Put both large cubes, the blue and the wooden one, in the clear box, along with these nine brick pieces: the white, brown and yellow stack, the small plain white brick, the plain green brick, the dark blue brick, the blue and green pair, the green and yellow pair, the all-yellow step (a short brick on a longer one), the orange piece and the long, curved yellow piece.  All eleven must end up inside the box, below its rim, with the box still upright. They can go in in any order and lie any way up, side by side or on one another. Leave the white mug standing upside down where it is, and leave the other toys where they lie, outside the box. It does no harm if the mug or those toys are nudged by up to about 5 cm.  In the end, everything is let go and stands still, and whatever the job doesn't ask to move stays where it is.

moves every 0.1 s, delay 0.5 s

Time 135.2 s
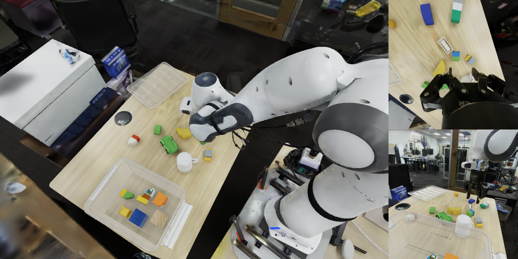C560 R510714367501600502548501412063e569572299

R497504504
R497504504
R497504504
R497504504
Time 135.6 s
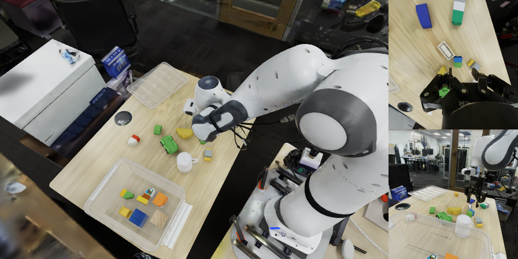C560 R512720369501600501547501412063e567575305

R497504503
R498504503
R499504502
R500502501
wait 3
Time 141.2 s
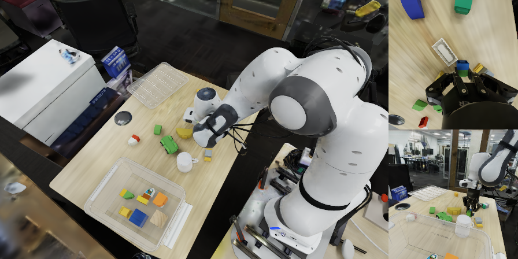C560 R510736370500600499547499412032e561581317

R453445445502488501490
R450451445502488501490
R446457445502488501490
R444461444502488501490
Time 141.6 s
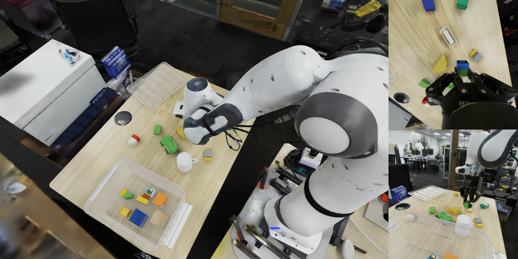C560 R500716363499600501553501415032e566574303

R442466444501488502490
R441470444502488502490
R439477445502489501490
R437484445502489501490
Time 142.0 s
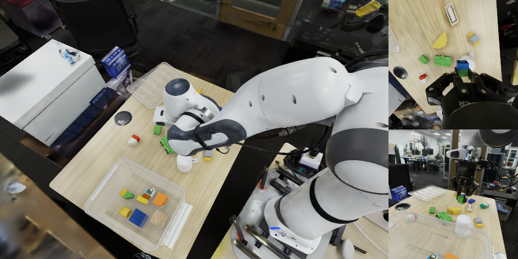C560 R484700348498600503564504424032e568571291

R432500448501489500490
R429515451501489500490
R439541466500490500490
R450562478500491500490
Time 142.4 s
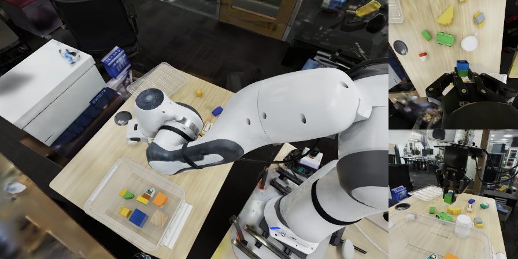C560 R466690330494600505574508434032e567571287

R466580493500492501490
R477589502500493502490
R484586506500495502490
R487579506501497502490
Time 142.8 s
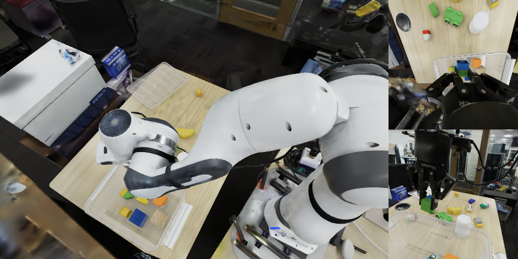C560 R447689314491599507582511444032e559574290

R487561504
R486547501
R486531499
R487521499
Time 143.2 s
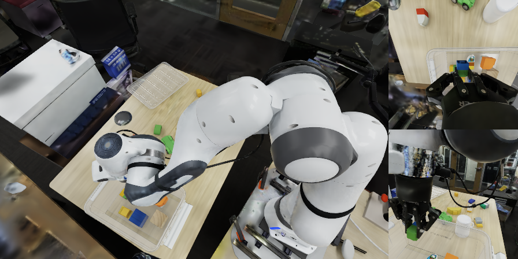C560 R440711311491599505587510452032e545583300

R493511499
R500504498
R501501499502500502514
R501499498502500501512
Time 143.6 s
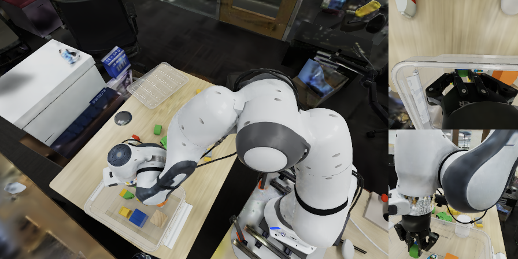C560 R439731313491600504588510453032e535592307

R501499498502500501512
R501499498502500501507
R501499498
R501499498
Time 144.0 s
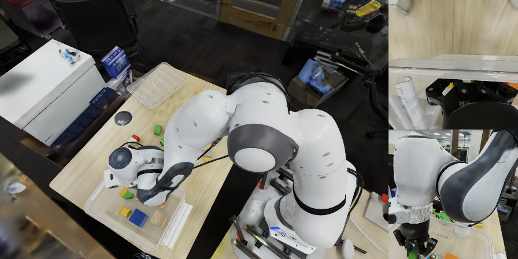C560 R438735313491599504588510453032e533595308

hold
R502499499
R502499500
R503498501
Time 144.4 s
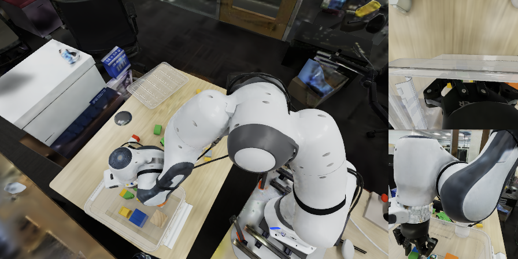C560 R438735313491599504588510453044e532595308

R502497501
R502497501
R501497501
hold
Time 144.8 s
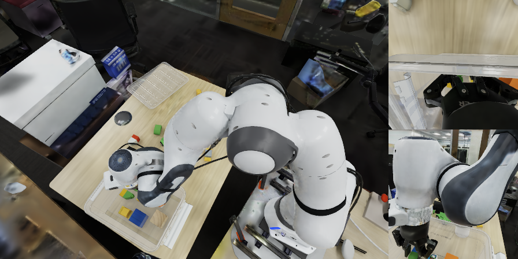C560 R437735312490599505588511454044e532595307

hold
hold
hold
hold
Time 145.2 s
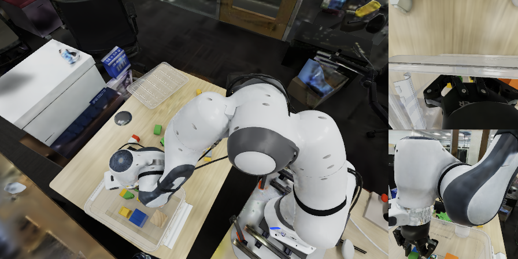C560 R438735312490599506588512454044e532595307

R505486499
R509471497
R511444499
R512423500499499499500
R514409508499496497508
R516405515499493496508
R518414530498491495514
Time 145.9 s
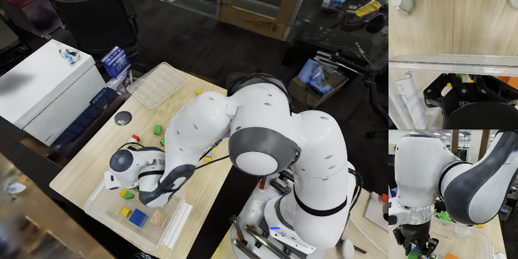C560 R438733312489599506588512454044e534593306

R519424543497490495508
R517448560496490495509
R514467571495489495500
R509493578494488495500
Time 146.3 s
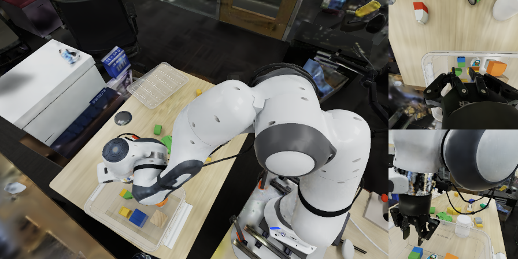C560 R438713314488599506588513454049e543584302

R503510582494488496500
R496529581493488496500
R491541581493488496500
R491552578493488496500
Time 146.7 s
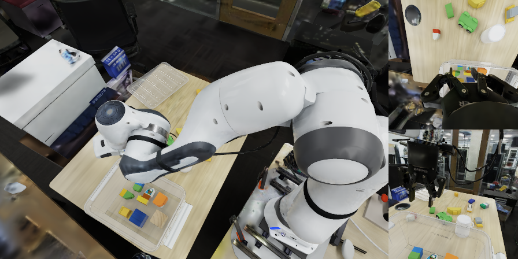C560 R445690329492599508591511460062e555577298

R493559575494488496500
R495565570494489496500
R497568567495490497500
R495563553495492498500
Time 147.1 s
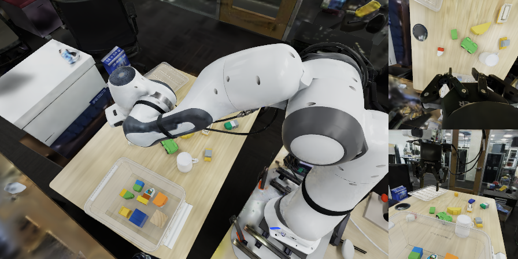C560 R450691355495600506595507468063e554580306

R493557541496493499500
R493538522497494500500
R494522508497495501500
R493509502498496502500
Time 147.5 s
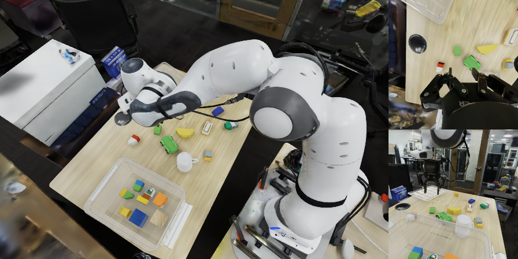C560 R453707377499600504597502476063e548591321

R493503502498497502500
R493502502498497502500
R493502502498497502500
R493502502498497502500
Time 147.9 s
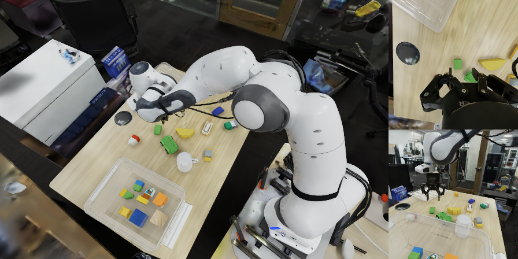C560 R455722387502600502598499480063e544601330

R493503502498497502500
R494503501498498501500
R495504501
R497505501
R499504500
R500502499
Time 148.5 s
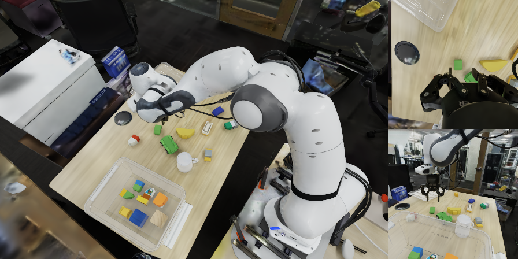C560 R455723388501600501598499482063e544602331

hold
R501498498
R501498498
R502498498
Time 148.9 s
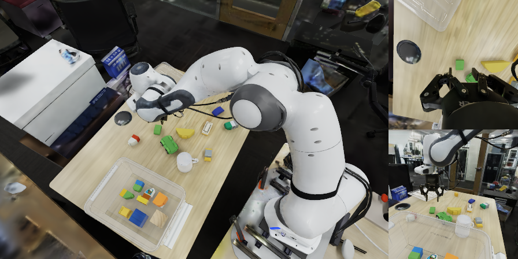C560 R453723388500600501599500484063e543603332

R502499499
R502499499
hold
hold
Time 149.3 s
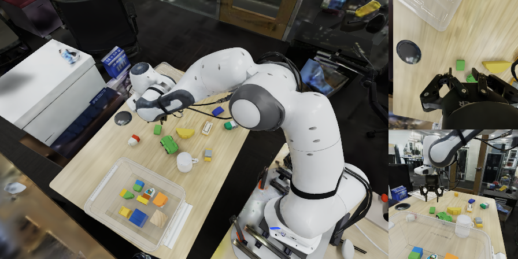C560 R453724388500600500599500484063e543604333

hold
R498514501
R495529502
R495540501
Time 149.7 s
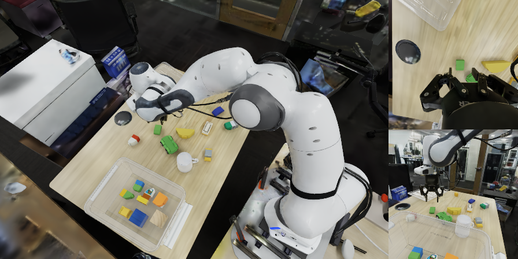C560 R453724388501600500599499484063e543605333

R494547503
R493541505
R492533507503500502500
R495520505504500502500
R499511503505500502500
R500506503505500502500
R500504503505500501500
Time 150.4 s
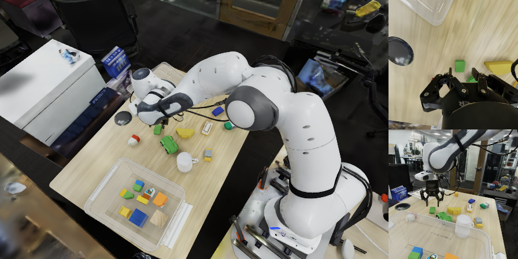C560 R454733386502600497599497483063e542608335

R501504502504500501500
R501503503504500501500
R501503503504500501500
R501503502504500501500
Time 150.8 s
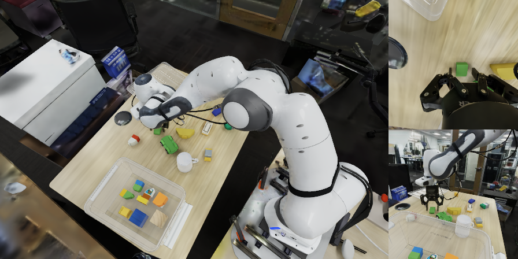C560 R454739386501600496599498483063e540612336

R502503501504500500500
R502502500
hold
R501497500
R501496500
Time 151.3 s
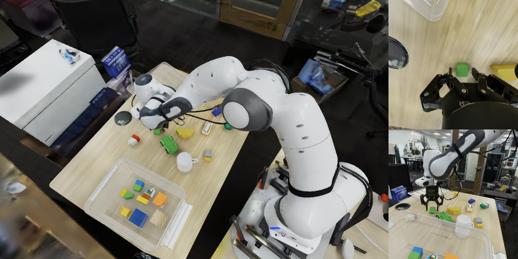C560 R453739387500600497599499483063e540612336

R501496501
R501498500
hold
hold
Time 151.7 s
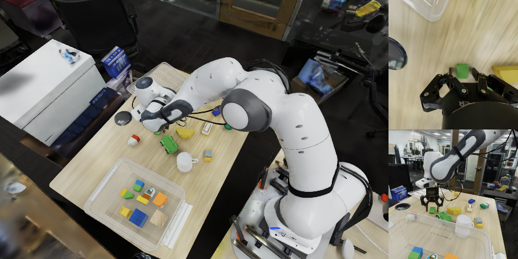C560 R453740387500600500599500483063e540612336

hold
hold
R500500500500500500460
R500500500500500500460
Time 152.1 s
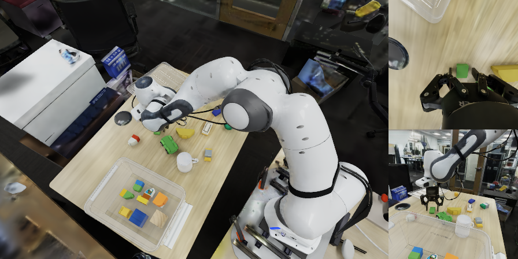C560 R453739387500600500599500483063e540611335

R500500500500500500460
R500500500500500500460
R500500500500500500460
R500500500500500500467
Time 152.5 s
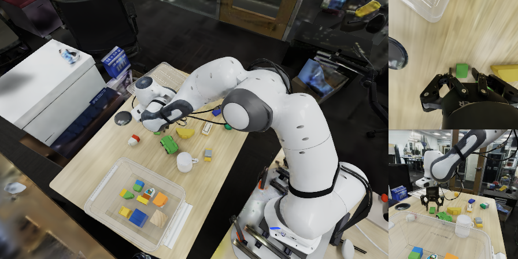C560 R454739387500600500599500483062e540611335

R500500500500500500467
R500500500500500500467
hold
hold
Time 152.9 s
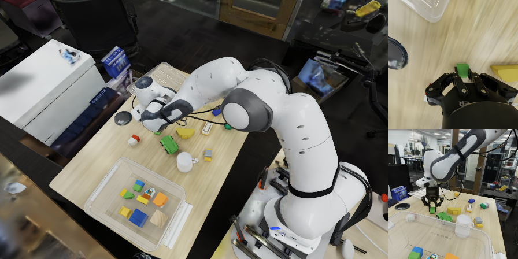C560 R454739387500600500599500483032e540611335

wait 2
R502487494
R503473487
R500453472499501501490
R497437458499503501490
R496430444498505501490
R498428435498506501490
R499432430498507501490
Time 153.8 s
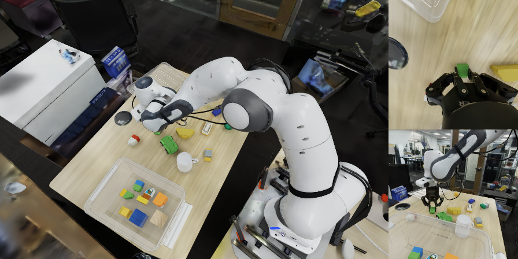C560 R454739387500600501599500483032e540610334

R500437428498508501490
R499441427498509501490
R498444426499510502490
R497449425499510502490
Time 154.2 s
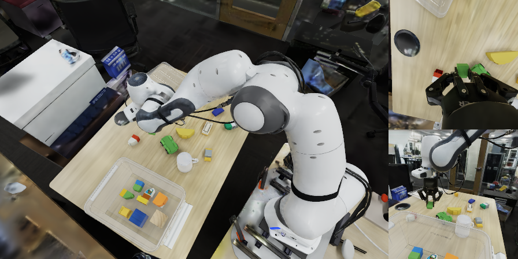C560 R450723377498600502598503481032e543599328

R496452423499510502490
R495464419499509502490
R493474417499509502490
R485503425499509502490
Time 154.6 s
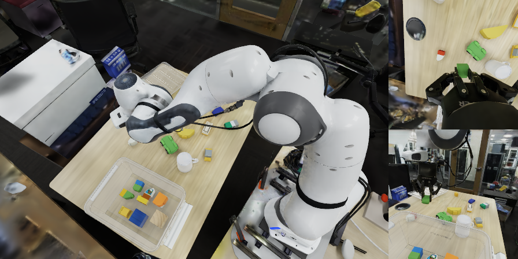C560 R446704356495600503596505473032e549586315

R477527436499509502490
R478555457499507503490
R480576473499506503490
R483584489498504503490
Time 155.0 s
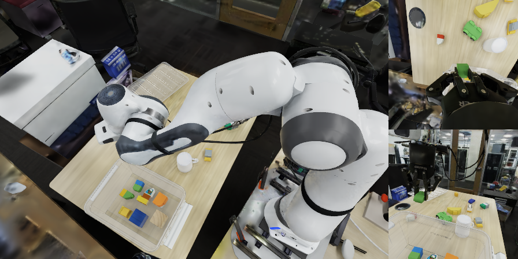C560 R442691333492600505593509464032e553579302

R484584496497503502490
R483567500497502502490
R482552501
R481534501
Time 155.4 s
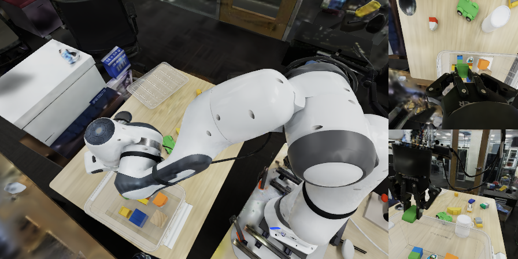C560 R439697314491599507589511457032e550579298

R480522501
R485512500
R491507499
R491504499500500502514
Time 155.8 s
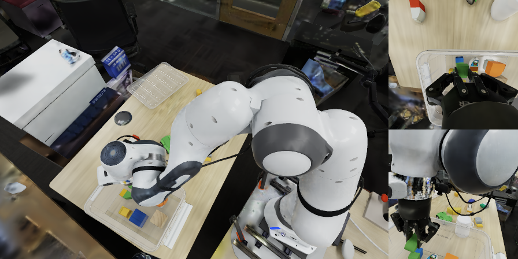C560 R439721312491599506588511454032e540587304

R491503499500500502512
R492503499500499501512
R492503499499499501507
R492503499
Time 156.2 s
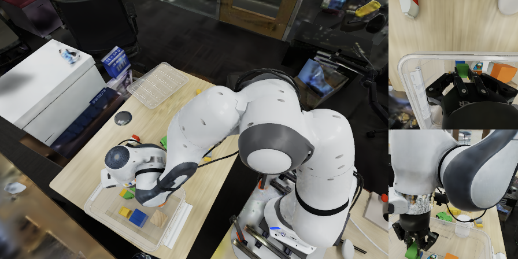C560 R439727312491599506588511453032e536591306

R492503500
R493502500
R494502501
R495501501
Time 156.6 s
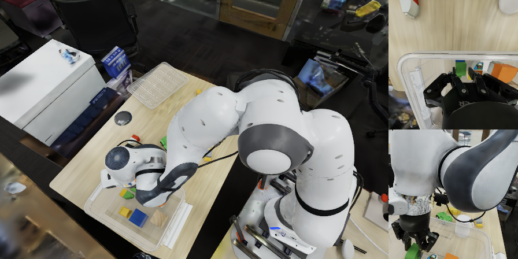C560 R438728312491599506588511453044e536591306

R496500500
hold
hold
hold
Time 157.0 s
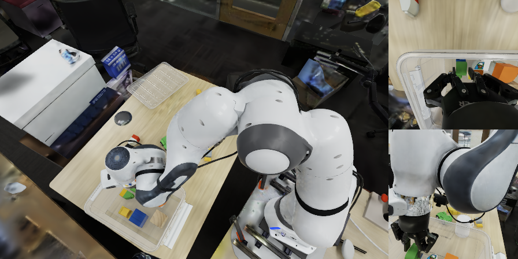C560 R437728311490599506588512453044e536591306

hold
R502499499
R502499500
R502500501
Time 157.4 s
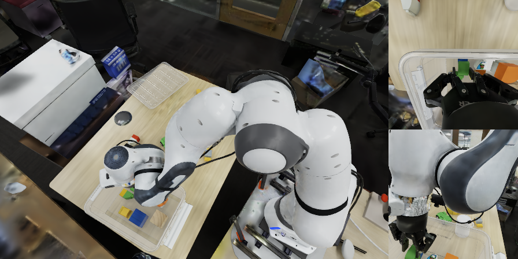C560 R436728312489599505588512453044e535592306

R502500501
R502500501
R502500501
R502500501
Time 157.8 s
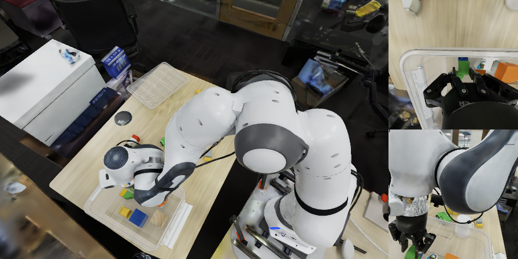C560 R436728312489599505588512454044e535592306

R502500501
R502500501
R502500500
R502500500
R502500499
hold
R506485498
R511470497
R514444500501501500500
R517422502501502500500
R525410511501504499507
R532407518501505499507
R545422533501506499513
R555438545501506499508
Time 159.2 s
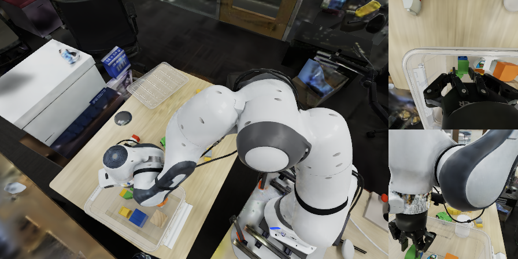C560 R436725311490599505588511454044e537590306

R564461554501507499510
R568477559500508499500
R568491561500509499500
R566499562500509499500
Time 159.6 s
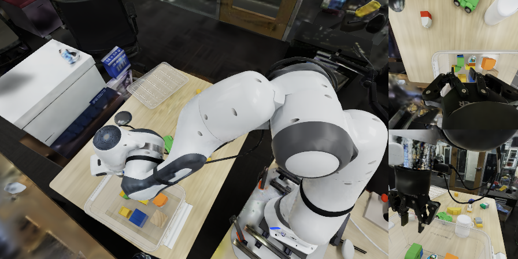C560 R440701315491599504587510451052e549580300

R562505562499509499500
R558509562499509500500
R553512563499509500500
R550515565499509501500
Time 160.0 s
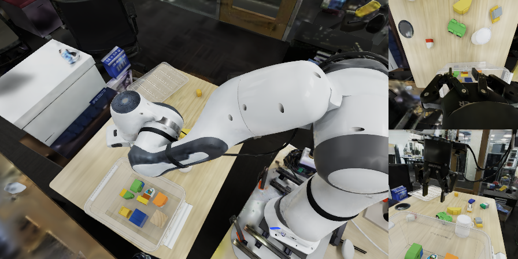C560 R456689332493600505583508445063e562573293

R549518564499509501500
R548522564499509502500
R548526565499509502500
R549529565500509502500
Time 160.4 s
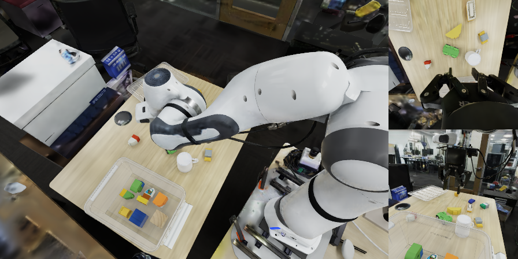C560 R476692352497600504578505438063e567572293

R549531566500508502500
R548531567500508501500
R546532569501507501500
R545533571501507501500
